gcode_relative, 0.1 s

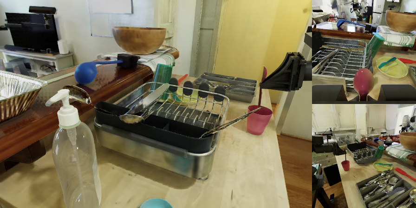R 306 -48 173, 98 5 -17, 7 -99 9, 13. Camera 382 619 380, 37 -82 -44, -91 -42 2

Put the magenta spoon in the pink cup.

G91 G1 X0.7 Y-0.8 Z-6.9 A0.4 B1.0 C-0.3 S0.0
